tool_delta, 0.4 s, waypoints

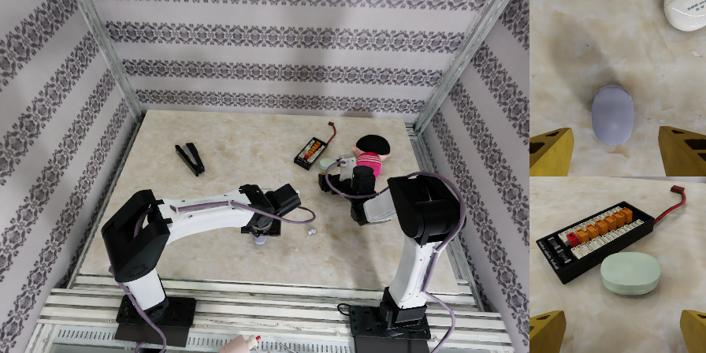R 245 792 569, -24 42 87, 97 4 25, 74. L -5 758 351, 1 95 30, 100 1 -5, 54. Camera 837, 0 82 57, 100 -1 0

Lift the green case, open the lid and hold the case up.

R511506508493504499500 L502496476500499500499
